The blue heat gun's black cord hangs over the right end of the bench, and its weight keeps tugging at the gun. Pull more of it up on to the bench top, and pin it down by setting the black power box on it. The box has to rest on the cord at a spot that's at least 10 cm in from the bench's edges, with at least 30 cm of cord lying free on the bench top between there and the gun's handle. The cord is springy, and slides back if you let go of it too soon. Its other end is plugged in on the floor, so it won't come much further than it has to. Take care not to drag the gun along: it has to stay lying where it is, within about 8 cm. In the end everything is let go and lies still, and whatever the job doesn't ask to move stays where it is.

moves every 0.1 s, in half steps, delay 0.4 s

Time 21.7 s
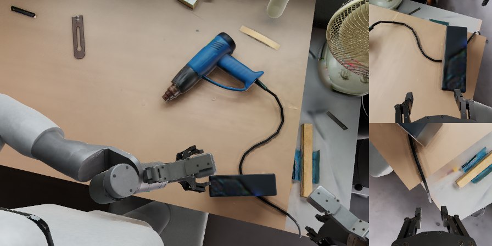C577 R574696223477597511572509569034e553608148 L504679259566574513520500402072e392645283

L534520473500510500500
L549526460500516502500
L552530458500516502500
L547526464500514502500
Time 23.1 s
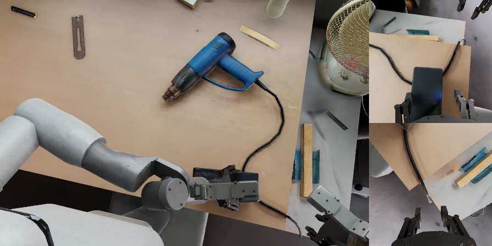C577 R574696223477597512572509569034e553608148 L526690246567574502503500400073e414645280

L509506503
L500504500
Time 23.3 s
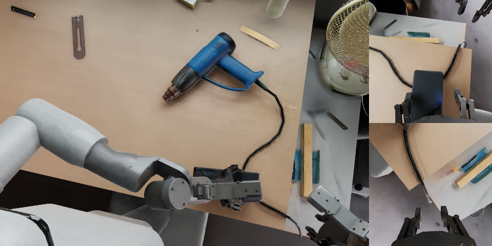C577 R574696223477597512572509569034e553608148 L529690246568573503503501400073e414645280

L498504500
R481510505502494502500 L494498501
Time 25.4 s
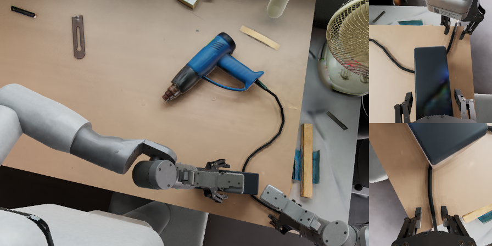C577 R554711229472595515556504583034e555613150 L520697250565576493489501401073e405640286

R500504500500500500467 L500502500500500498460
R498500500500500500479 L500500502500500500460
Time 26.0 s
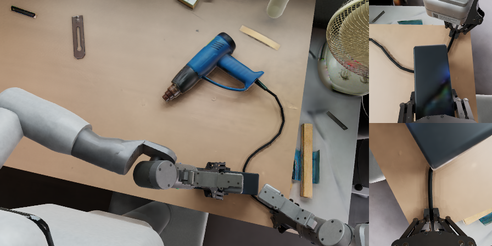C577 R554713230473595515556503583007e555613151 L520699250565576493489500401057e405641285

hold
hold
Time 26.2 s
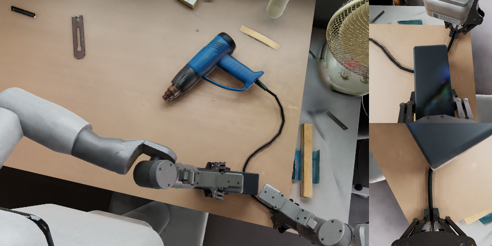C577 R554713230473595515556503583007e555613151 L520699250565576493489500401057e405641285

hold
R498500502498504500495 L500492500
R499500506498508502495 L500484500
R499500508498510502495 L502474500500496500490
R501502508498510502495 L505468503500494498490
R499502508498510502495 L506468501499494496490
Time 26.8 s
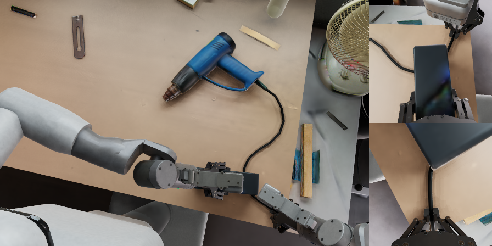C577 R554713230473595515557504582007e555614151 L520699250565576493489500401057e405641285

R499500506500506502495 L506478499
R499500506500504500495 L506482499500494498490
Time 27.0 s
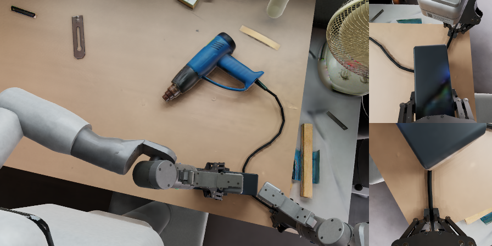C577 R554713230473595515560505580007e555614151 L519698250564577494490500400057e405641285

R501500506500506500495 L504482501500492498490
R499500506 L508480497500492498490
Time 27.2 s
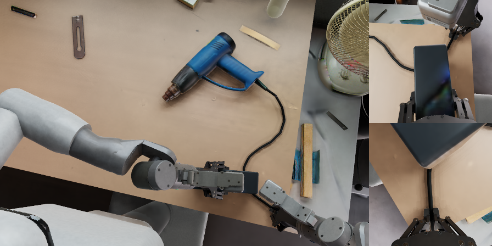C577 R554714231473595515563506578007e555615151 L519695250564576495493500400057e404642285

R499498506500506502495 L508480499500492498490
R499498506498506502495 L508480497499492496490
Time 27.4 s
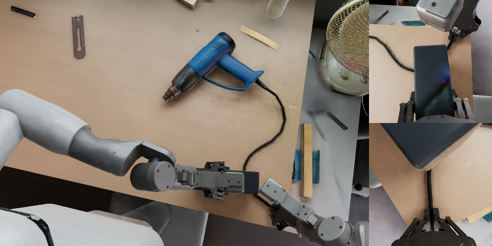C577 R554714231473595515563506577007e555615151 L519694251564577497495500400057e404643284

R499500506498506502495 L506480499499492496490
R501500504 L506484497e506496501
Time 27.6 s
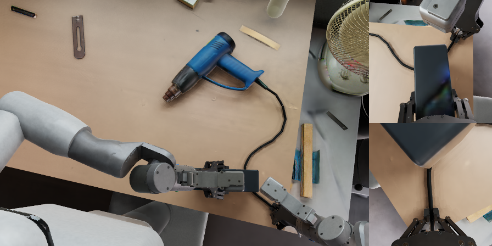C577 R554714231473595515565506576007e555615151 L519693251564577499498500400057e405644283

L506488497e507492505
L506490501
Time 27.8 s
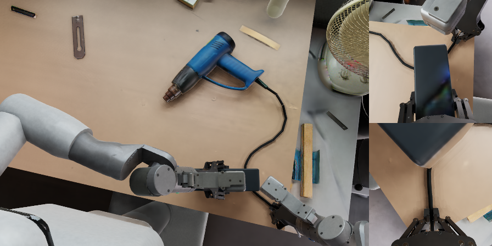C577 R554714232473595516566506575007e555615151 L519692251565576501501501400057e405645282

L506492499
L506492499
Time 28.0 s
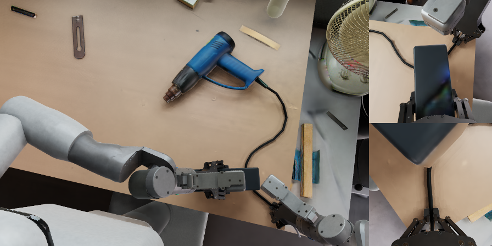C577 R554714232473595516567507574007e555616152 L519691251565576502503500400057e405645282

L504494499
L504494499
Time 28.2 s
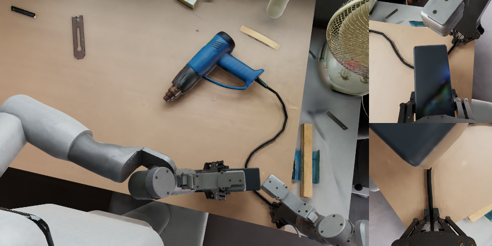C577 R554714232473595516567507574007e555616152 L519691251565576502503500400057e405645283

L502496500
hold
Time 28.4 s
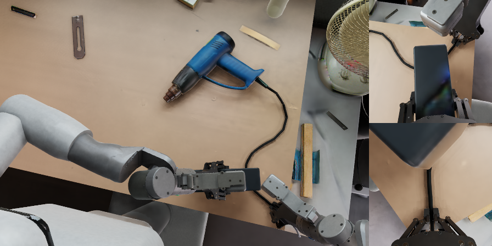C577 R554714232473595516567507574007e555616152 L519691251565576502503500400057e406645283

hold
hold
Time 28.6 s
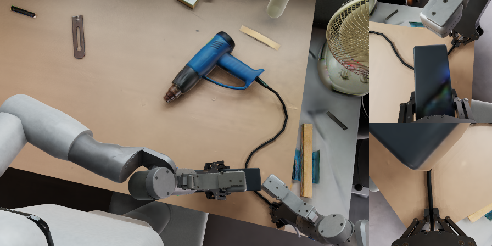C577 R554714232473595516567507574007e555616152 L520691251565576502503500400057e406645283

L516502502500492500490
L533504501500486500490
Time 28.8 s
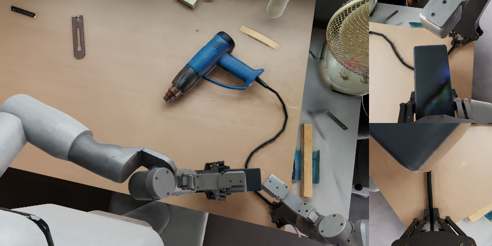C577 R554714232473595516567507574007e555616152 L520690251565576502503500400057e406645282

L548508495500480498490
L550512494500478498490
L537512492498482498490
L523520494498492500490
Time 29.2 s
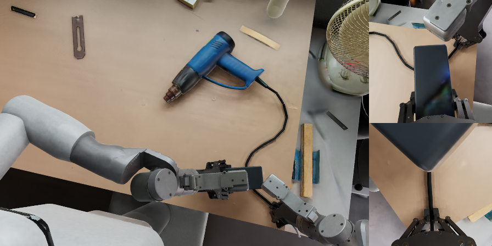C577 R554714232473595516567507574007e555616152 L523690251565575506508501400057e409646281

L514526496
L510528498500498500490e504514483
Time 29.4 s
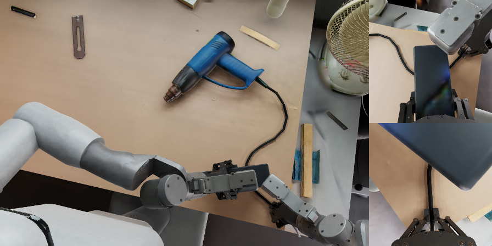C577 R554714232473595516567507574007e555616152 L528691252566575512516501401057e414648277

L506524497e500516484
L501520494
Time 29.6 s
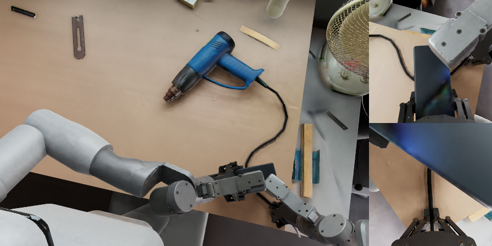C577 R554714232473595516567507574007e555616152 L531692251565574513520500402057e417650275

L502516498
L501514496
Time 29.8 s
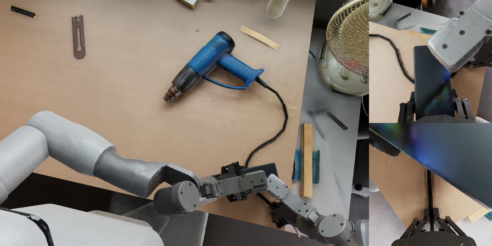C577 R554714232473595516567507574007e555616152 L532695252566574514520501402057e417651274

L499514496
L499514496
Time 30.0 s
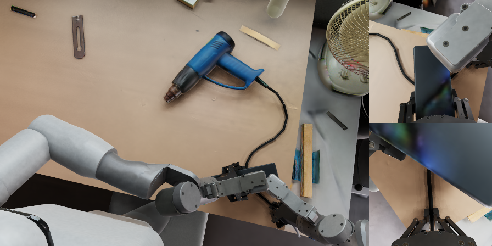C577 R554714232473595516567507574007e555616152 L532696251566574514521500402057e417652273

L498516498
L498514498
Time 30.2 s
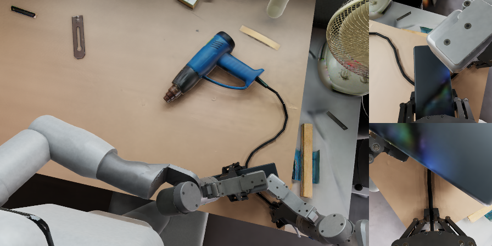C577 R554714232473595516567507574007e555616152 L533698251565574514521500402057e417652273

L496512499e497510490
L496510499e497510490
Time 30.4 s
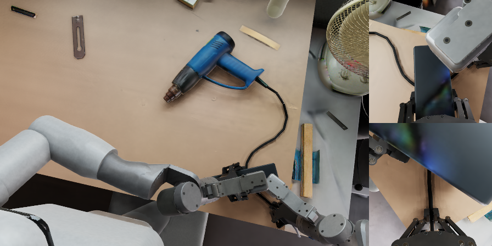C577 R554714232473595516567507574007e555616152 L533698251566574514521500402057e417652273

L496510499
L494510499
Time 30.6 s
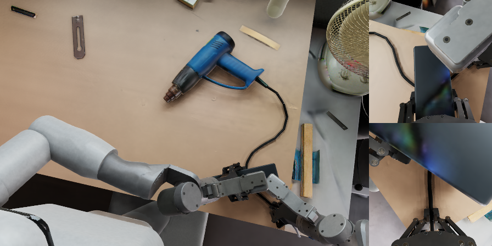C577 R554714232473595516567507574007e555616152 L533698251566574514521500402057e417652272

L494510499
L496510499
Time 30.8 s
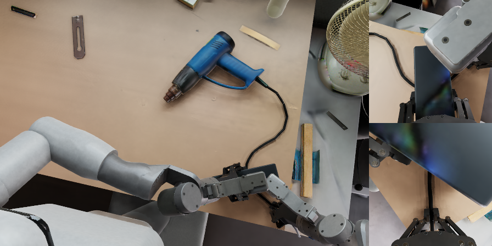C577 R554714232473595516567507574007e555616152 L533698251566574514521500402057e417653272

L496510499
L496510499
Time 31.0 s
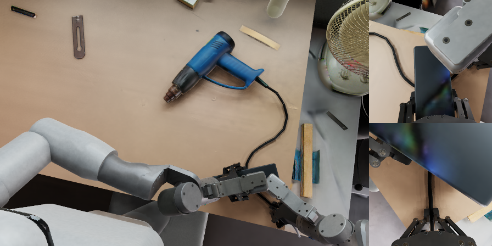C577 R554714232473595516567507574007e555616152 L533699251566574514521500402057e417653272

L496508499
L496508499
L496508499
L496508499
L496508499
R500500500500500500514 L496508499
R500500500500500500513 L496508499
R500500500500500500510 L496508499
L494508499
L494508499
L496508499
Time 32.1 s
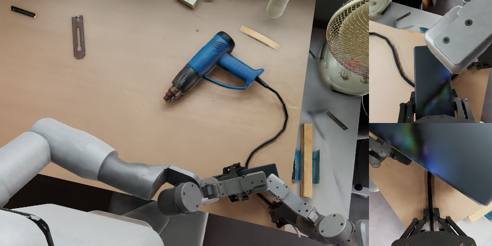C577 R554714232473595516567507574017e555616152 L533699251566573514521500402057e417653272

L496508499
R500500500500500500511 L496508499500500502517
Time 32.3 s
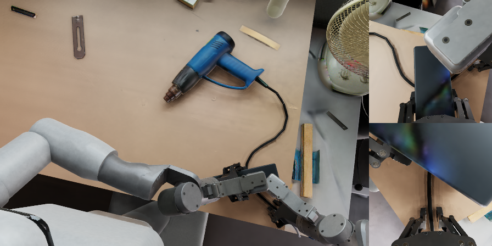C577 R554714232473595516567507574018e555616152 L533699251566573514521500402057e417653272

R500500500500500500511 L496508499500500502517
R500500500500500500508 L496508499500500502515
hold
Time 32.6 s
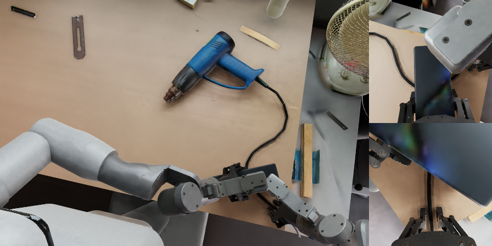C577 R554714232473595516567507574018e555616152 L533699251566574514521500402057e417653271

hold
hold
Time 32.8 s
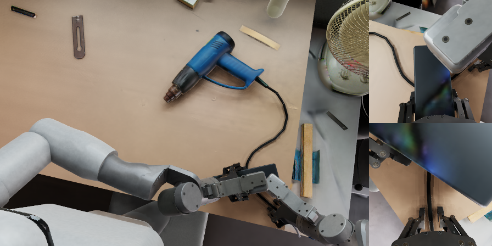C577 R554714232473595516567507574028e555616152 L533700251565574514520500402069e417653271

hold
R507480495 L490476498
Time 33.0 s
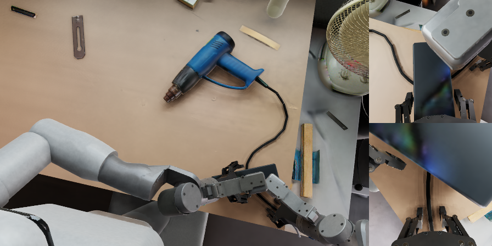C577 R554714232473595516567507574029e555616152 L533700251565574514521500402072e417653271

R513460490 L477456495
R533448475500502498500 L460436500
R549446462497504496500 L445430508
R558458459495506497505 L440442519
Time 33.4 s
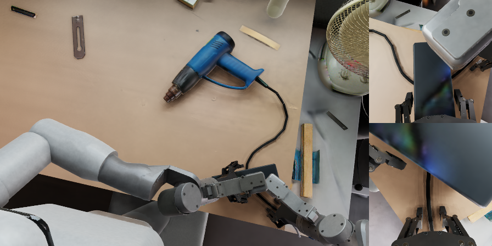C577 R554712232472595516567507574029e555615151 L531699251565575514521501402072e416653271

R553470464495506497505 L443458525
R546478469495506497500 L449472526
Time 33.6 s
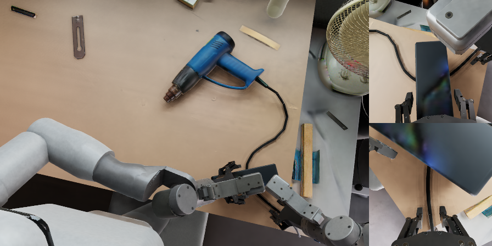C577 R556707230472595516567507574029e553614149 L527693250565575514521501402072e413653272

R527488480 L472482514
R524490482498504498500 L477484512e479478523
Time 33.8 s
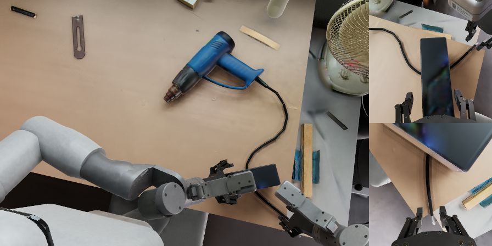C577 R562702226474595515568507573031e551612147 L521687252565575514520500402072e409653274

R521490481 L476484512e478472528
R524490482498504498500 L474484518
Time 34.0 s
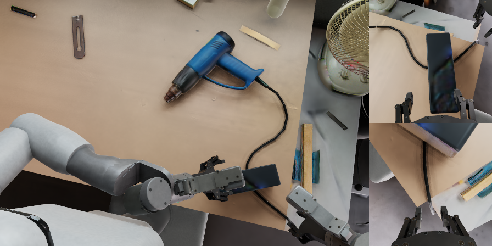C577 R566700224475596514569508572034e551611146 L516684254565575514520500402072e404653275

R518492485e502486500 L479488511
R516494487e504486499 L483490511
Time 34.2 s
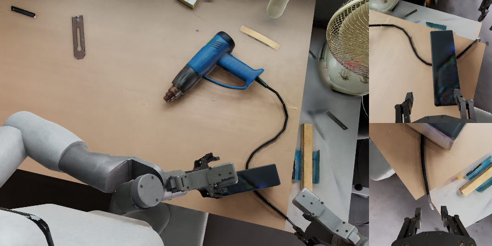C577 R568699222476596513570508571034e550610146 L514683254565575513520499402072e401651277

R514496488498502498500 L487492508e488480516
R511496492 L489492506e491478518
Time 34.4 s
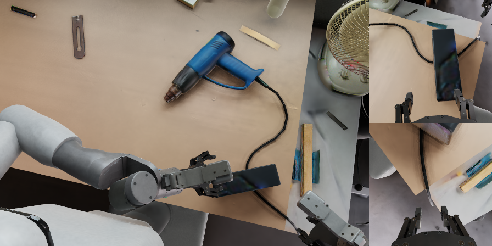C577 R571698221476596513570508570034e550610145 L511682256565574514520500402072e399650279

R509496493 L491494505
R509496491 L491496505
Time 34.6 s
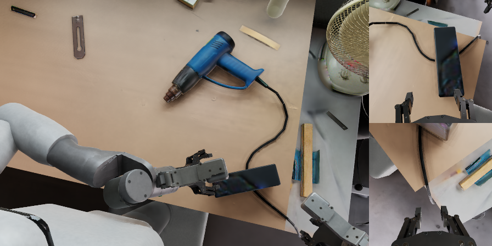C577 R572697220476596513571508570034e550609145 L509681257565574514521500402072e397649280

R509496491498502500500 L492496503
R509496491 L492494503
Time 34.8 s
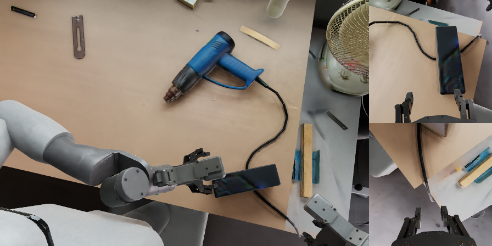C577 R573696219477597513571508570034e550608145 L508680258565574514521500402072e396647281

R505498495 L496494503e498486510
L499496504e500488510
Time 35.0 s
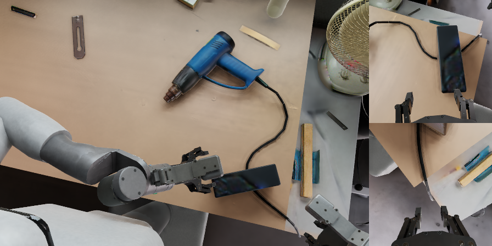C577 R574696219477597512571508570034e550608145 L507680258565574514521501402072e395646282

hold
hold
